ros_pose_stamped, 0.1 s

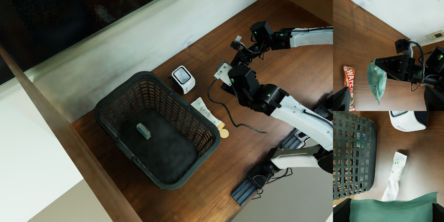R 427 63 175, 21 84 -49, 12 -52 -84, 70. L 352 189 315, 66 -60 -45, -3 -63 78, 74. Camera 121 720 1011, 35 -28 -89, -64 -77 -1
right_pose: {position: {x: 0.4270, y: 0.0633, z: 0.1754}, orientation: {x: -0.864, y: -0.001, z: -0.121, w: 0.489}}
right_gripper: {position: 0.0696}
left_pose: {position: {x: 0.3521, y: 0.1892, z: 0.3153}, orientation: {x: 0.842, y: 0.137, z: 0.326, w: 0.408}}
left_gripper: {position: 0.0744}

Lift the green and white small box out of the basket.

right_pose: {position: {x: 0.4374, y: 0.0836, z: 0.1537}, orientation: {x: -0.902, y: -0.016, z: -0.151, w: 0.405}}
right_gripper: {position: 0.0646}
left_pose: {position: {x: 0.3615, y: 0.2303, z: 0.3264}, orientation: {x: 0.854, y: 0.114, z: 0.355, w: 0.364}}
left_gripper: {position: 0.0733}
